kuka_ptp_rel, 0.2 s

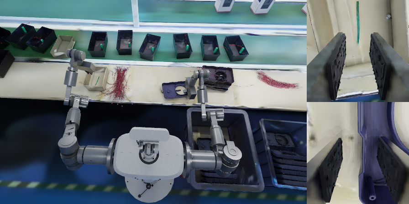R joints 158 -85 -103 -52 16 119 -92, 598 -300 31, 0 0 -100, 98 18 0, 32. L joints -151 -73 110 -66 -30 106 -2, 699 533 179, 25 -4 -97, -17 -99 0, 21. Camera -149 -14 1324, 46 1 -89, 4 -100 1

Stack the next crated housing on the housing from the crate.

R: PTP_REL {A1 0.78, A2 0.00, A3 0.19, A4 -0.53, A5 0.01, A6 1.31, A7 0.05}
R: GRIP(31.8)
L: GRIP(21.7)
